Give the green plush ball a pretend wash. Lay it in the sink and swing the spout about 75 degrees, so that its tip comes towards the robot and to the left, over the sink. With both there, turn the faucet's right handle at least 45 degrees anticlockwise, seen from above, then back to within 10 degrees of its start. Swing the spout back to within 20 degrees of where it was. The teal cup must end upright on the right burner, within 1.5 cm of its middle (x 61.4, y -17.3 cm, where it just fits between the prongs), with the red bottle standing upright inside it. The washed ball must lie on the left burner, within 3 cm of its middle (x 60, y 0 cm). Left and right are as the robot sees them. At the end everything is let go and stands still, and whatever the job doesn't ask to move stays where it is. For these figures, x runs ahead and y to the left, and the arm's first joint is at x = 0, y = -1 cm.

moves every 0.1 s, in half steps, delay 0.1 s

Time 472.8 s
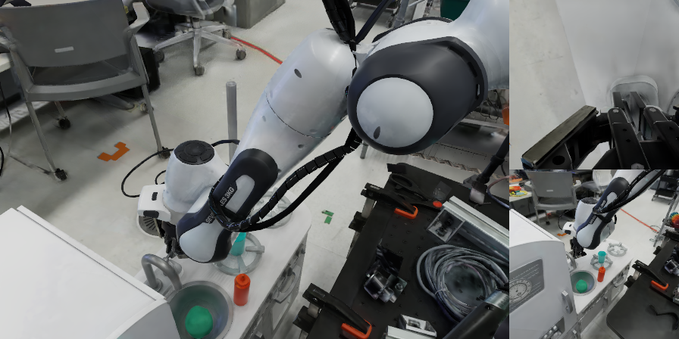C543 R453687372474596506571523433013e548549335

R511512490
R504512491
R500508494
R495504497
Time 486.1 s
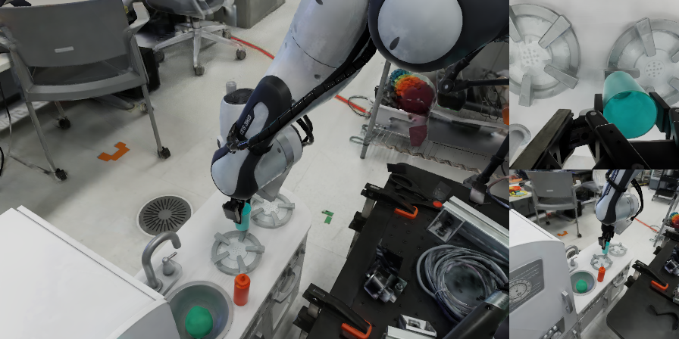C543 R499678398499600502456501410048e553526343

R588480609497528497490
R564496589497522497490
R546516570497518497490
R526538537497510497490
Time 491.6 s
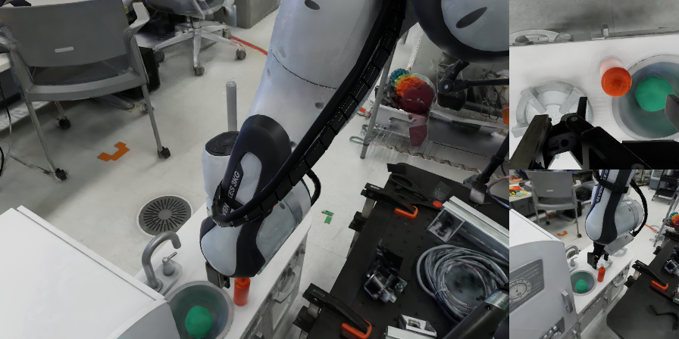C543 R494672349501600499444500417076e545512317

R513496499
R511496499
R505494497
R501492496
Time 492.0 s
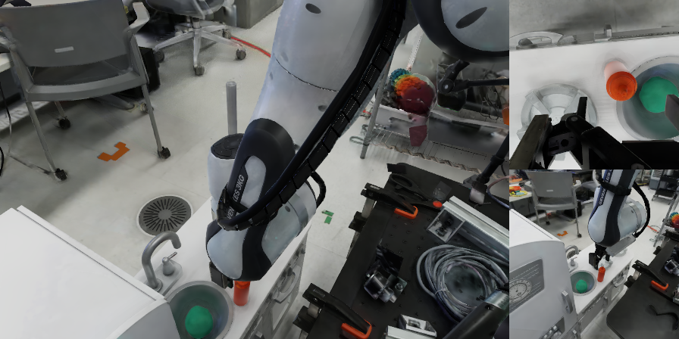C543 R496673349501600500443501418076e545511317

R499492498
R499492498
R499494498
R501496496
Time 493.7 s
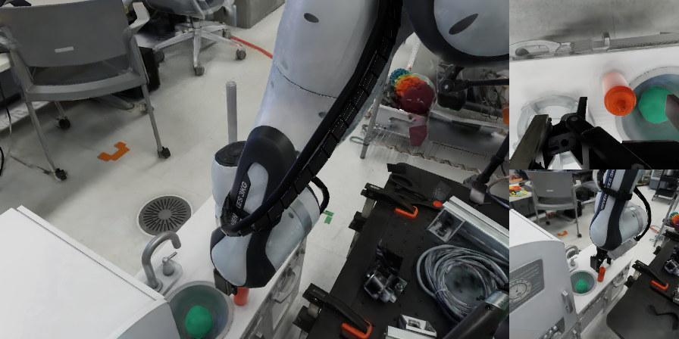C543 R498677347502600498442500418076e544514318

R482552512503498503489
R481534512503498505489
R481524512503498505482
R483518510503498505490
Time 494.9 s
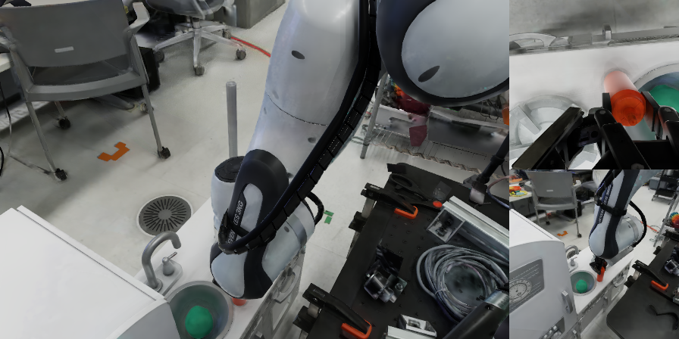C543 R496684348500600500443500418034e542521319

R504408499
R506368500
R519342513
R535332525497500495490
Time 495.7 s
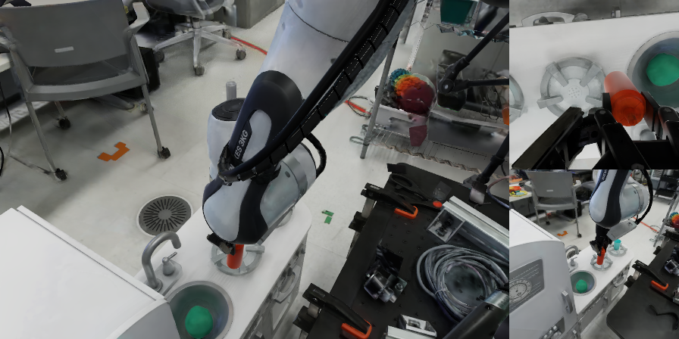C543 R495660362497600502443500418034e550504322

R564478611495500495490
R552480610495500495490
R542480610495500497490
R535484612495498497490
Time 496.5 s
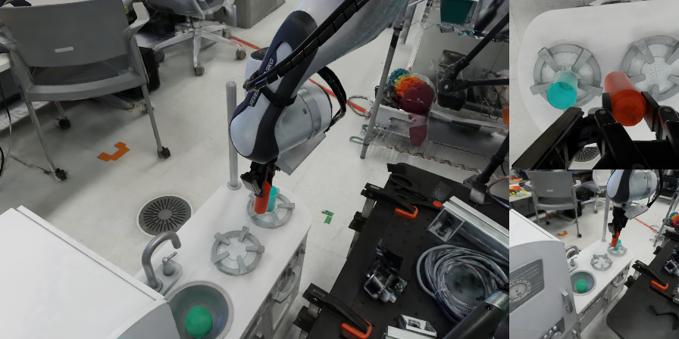C543 R509658397499600502443501418034e558506338

R527504606
R521512594
R511522561
R504530534
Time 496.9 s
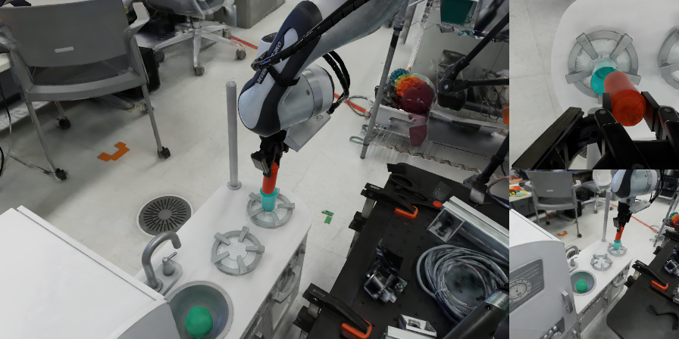C543 R514659414499600502442501418034e561511346

R496524509
R492512498
R491500494
R493492494
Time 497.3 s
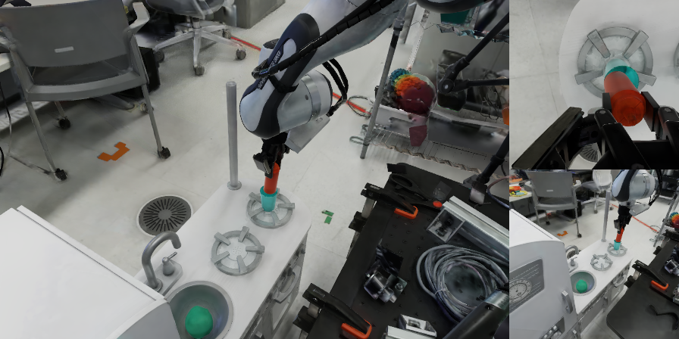C543 R515665418499600502442501418034e561517349

R494490492
R496492491
R496500491
R498508491
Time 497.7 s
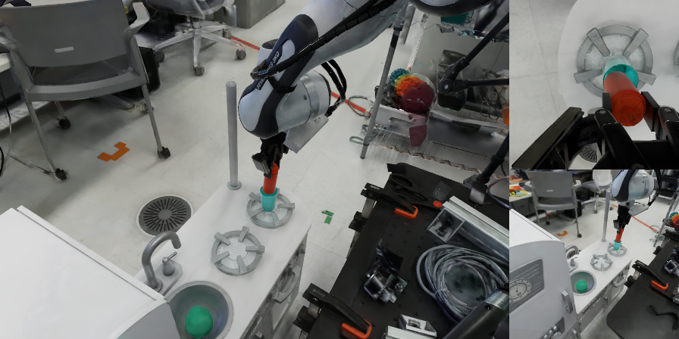C543 R514664418499600501443501418034e561518349

R498516491
R498520493
R498514493
R497508495
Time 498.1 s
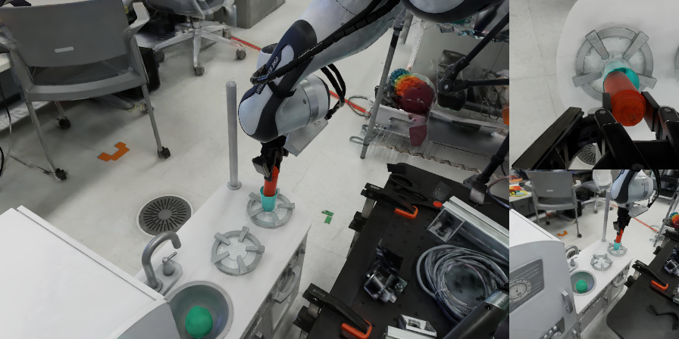C543 R514668417500600501443500418034e561519349

R495500497
R495494497
R495492497
R497492497
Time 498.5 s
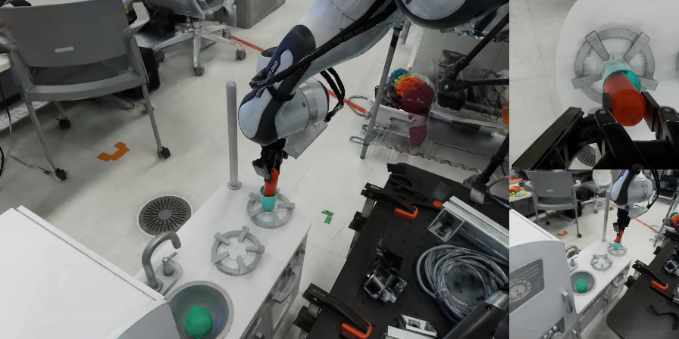C543 R514668417500600501443501418034e560520349

R497494495
R499494496
R500494494
R501494496
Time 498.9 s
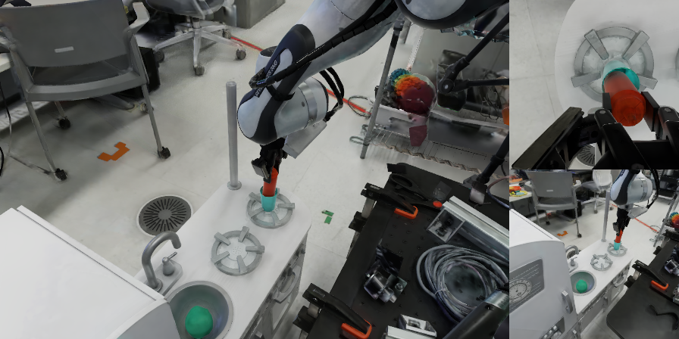C543 R514668417500600500443500418033e560520349

R501494496
R500494498
R500494498
R500496498
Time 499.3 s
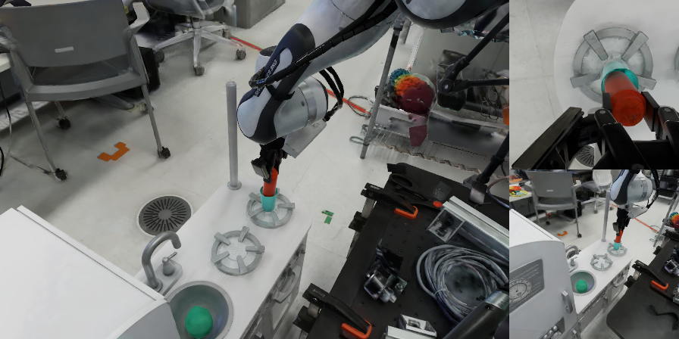C543 R514668417500600500443500418033e560520349

R500496498
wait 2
R503500497
R503500497
R503500497
R503500497
hold
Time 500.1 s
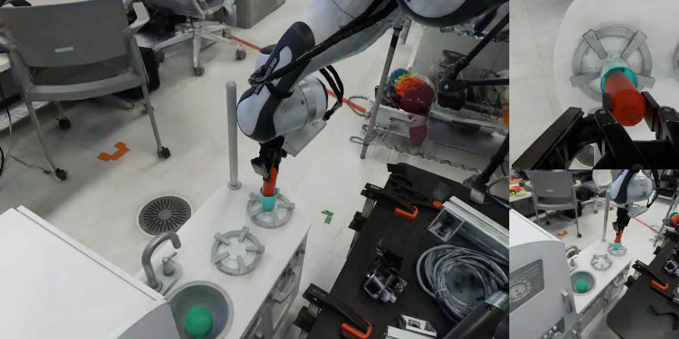C543 R514667417500600500443500418033e560520349

hold
hold
hold
hold
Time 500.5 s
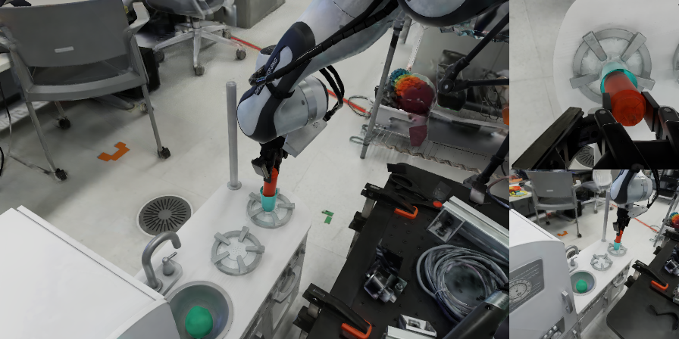C543 R514667416500600499443500418033e560520349

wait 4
R498508500
R498514500
R498516500
R498522501
R497526503
R497528505
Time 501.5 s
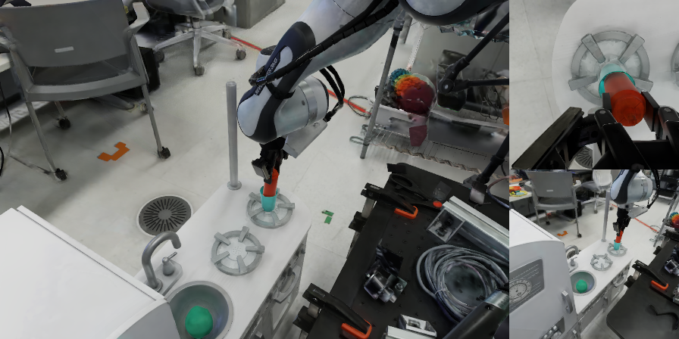C543 R514668416500600499443499418033e560519349

R496532507
R493534511
R493534513
R490536516
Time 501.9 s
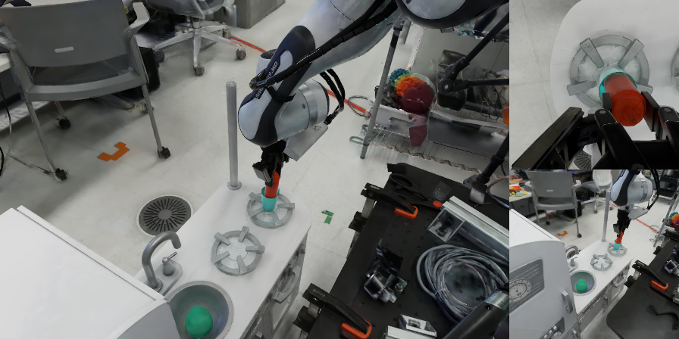C543 R515670414501600498443499418033e560521349

R487538517
R485536519
R485538519
R484540521
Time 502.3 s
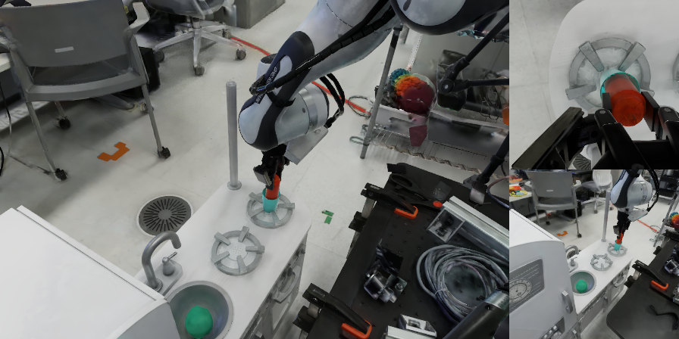C543 R515672414501600498443499418033e560522349

R486538521
R486538521
R486540521
R487538519
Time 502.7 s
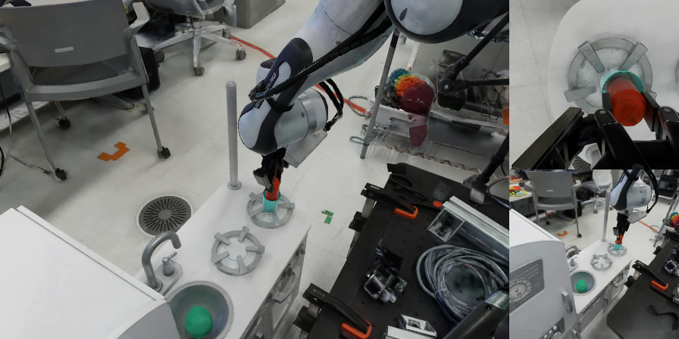C543 R515674414502600498443499418033e560524350

R487538519
R487540519
R487538519
R487540517
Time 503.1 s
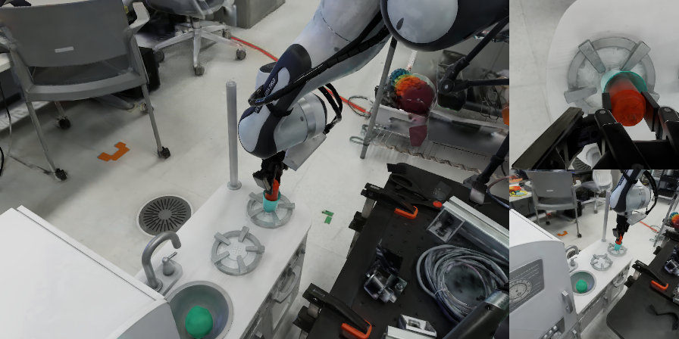C543 R515677414501600499443500418033e559527350

R489542518
R490540516
R490536516
R490530514
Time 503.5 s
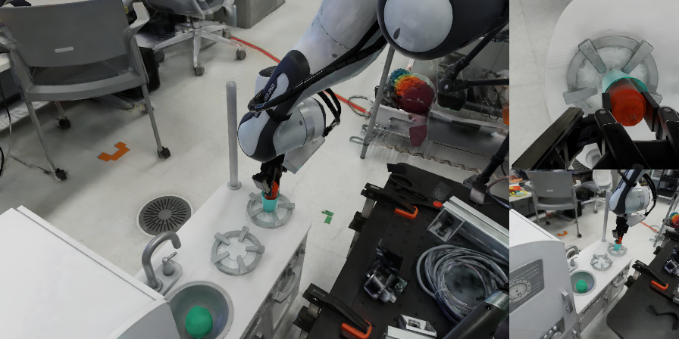C543 R515679415501600499443500418033e559529350

R492526515
R492524515
R492522515
R492522515
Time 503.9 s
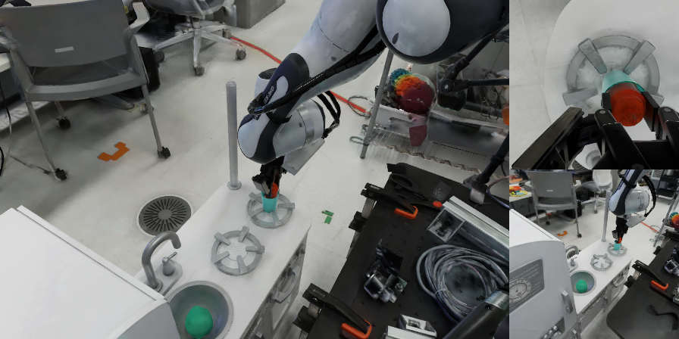C543 R514680415501600499443500418033e559530350

R500500500500500500490
R500500500
hold
hold
R500500498500500500540
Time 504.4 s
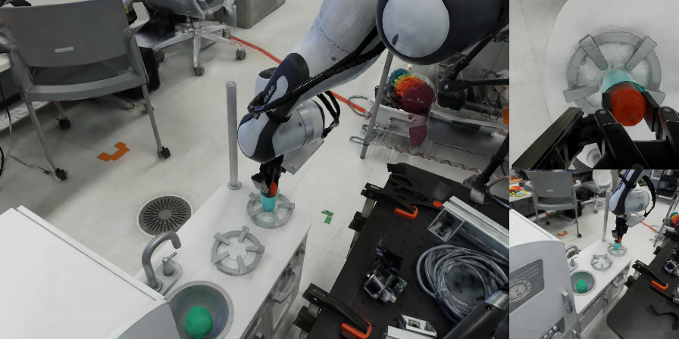C543 R514680416501600499443500418033e559530351

R500500498500500500540
R500500498500500500540
R502500500500500500532
R502472500500500500522
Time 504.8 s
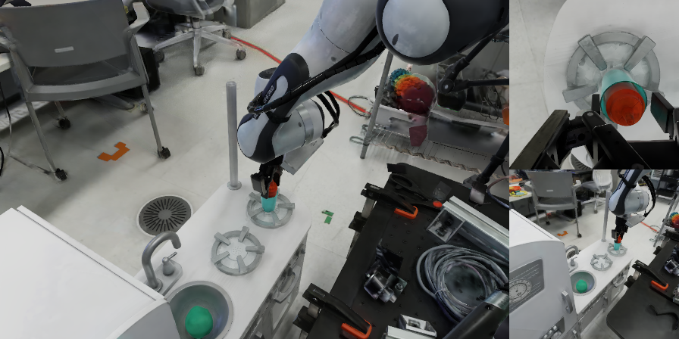C543 R514680416500600499443500418058e559530351

R502444500500500500513
R498404493500498500500
R497370481500496500500
R477388428498484500508
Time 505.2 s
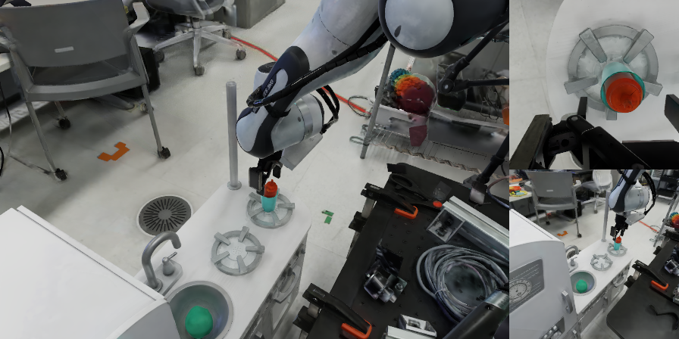C543 R512673417499600501443500418075e559525349

R457418378497470497508
R440460332495460497505
R430490313497454497500
R428506314500452500500
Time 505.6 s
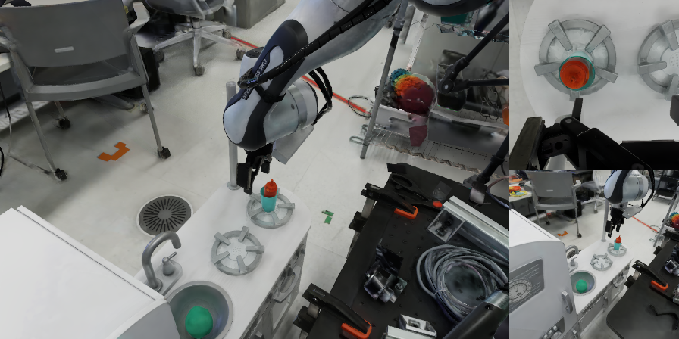C543 R503665403498600498453497412083e557516344

R429510325502452500500
R430508336501452502500
R428506343501452502500
R426506347501452502500
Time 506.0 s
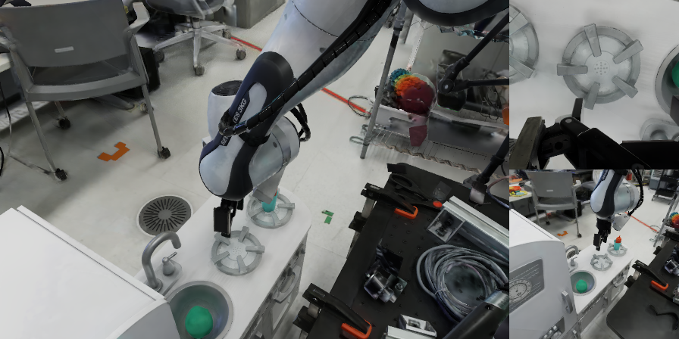C543 R489668374497600495474495404083e551515334

R423508348503452503500
R426528359503454503500
R432546371503458503500
R447574410503466503500
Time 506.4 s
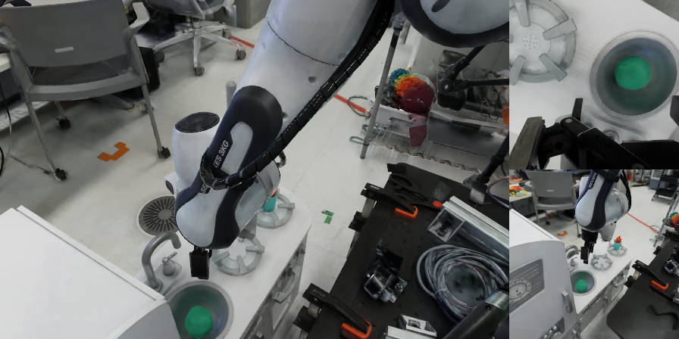C543 R477669349497600493495493400083e546516325

R458596446503474503500
R471614482503484503500
R480624505503490503500
R482620514505492503500
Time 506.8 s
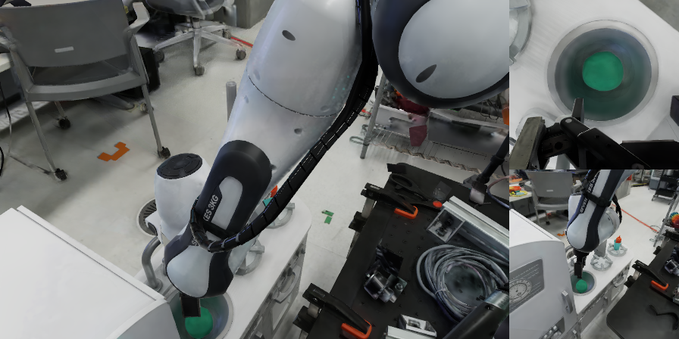C543 R473681338498600492506492400083e542525321

R482612514505494503500
R481578516505494503500
R480546515505494503500
R480522515505494503500
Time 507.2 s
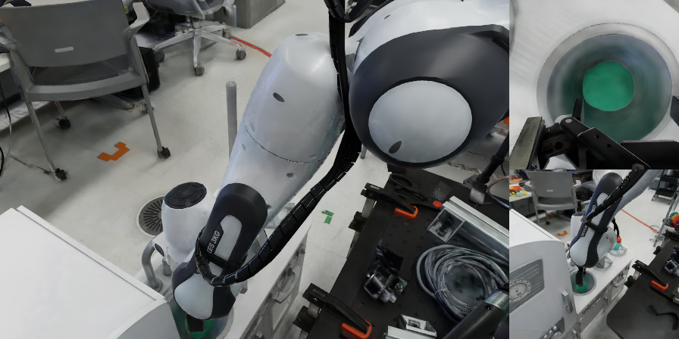C543 R473695338498600492506492400083e541539321

R482506514503494503500
R486502513503494503500
R491502510504494501500
R496504509
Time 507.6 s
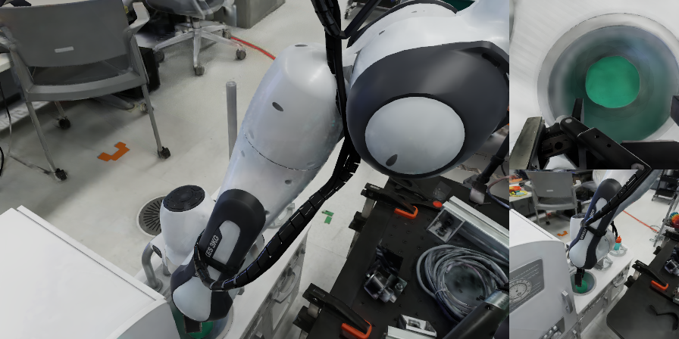C543 R471696338496600493508493401083e541541321

R500506506
R503504505
R503502503
R502500500
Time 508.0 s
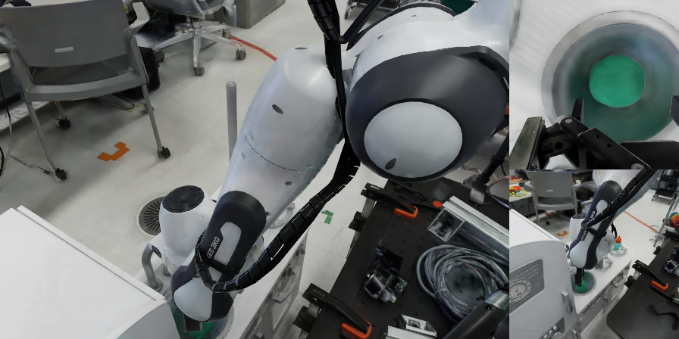C543 R471697339496600494509494401083e541542321

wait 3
R501516496
R501532496
R501552496
R501566496
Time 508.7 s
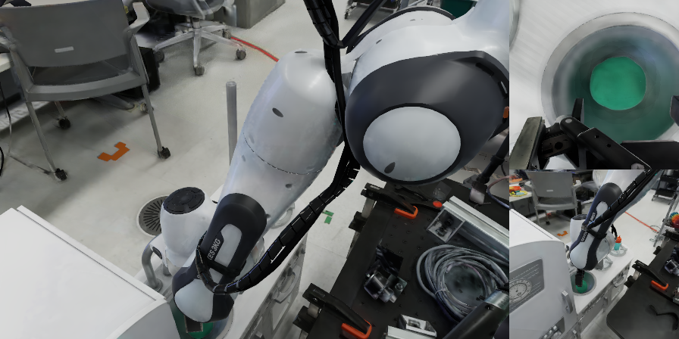C543 R471699339497600494509494401083e541545321

R499570498
R496568499
R492554500
R489540501
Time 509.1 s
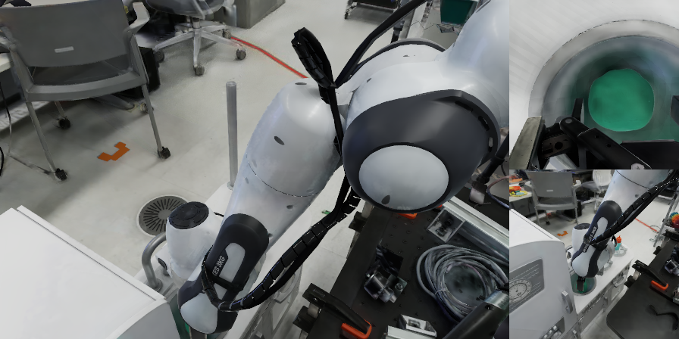C543 R472708339497600494509494401083e542552321

R489522501500500500495
R491510502500500500495
R494504500500500500493
hold
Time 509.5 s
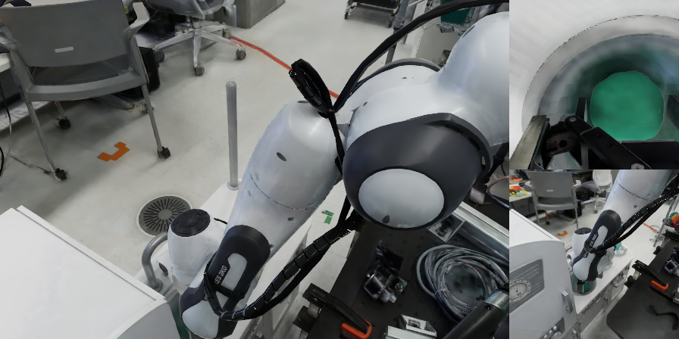C543 R471711339496600494509495401078e542557320

R498500500499500498492
hold
R502502499499500498460
R502500499500500498460
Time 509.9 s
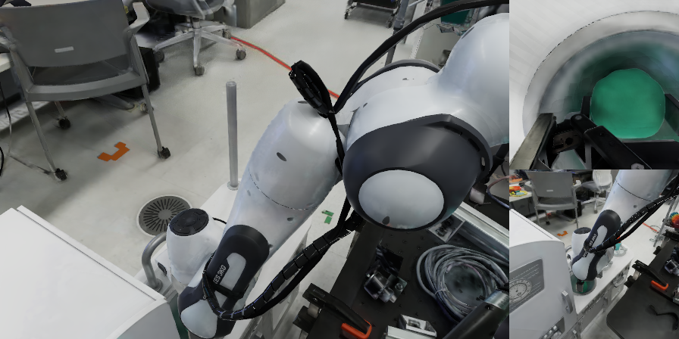C543 R471711339496600494509495401068e542557320

R502500499500500500460
R502500499500500500460
R502476499500500500460
R502450499500500500460
